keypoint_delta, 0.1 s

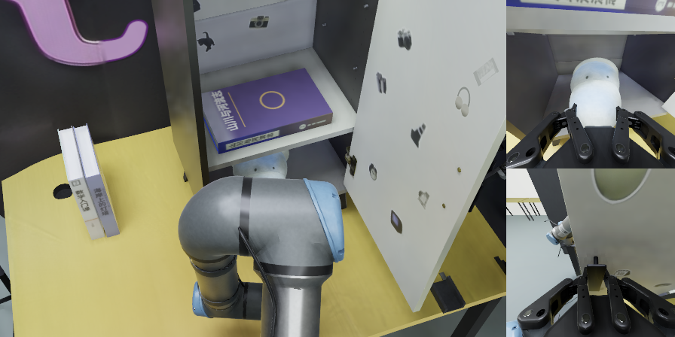R 370 750 608, -77 57 -28, -34 0 94, 33. L 27 1106 831, -14 35 92, 99 -1 15, 65. Camera 1307, 0 77 63, 100 0 0

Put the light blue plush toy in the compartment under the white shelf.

R500500500489500531511500469 L495502515464500494542499506
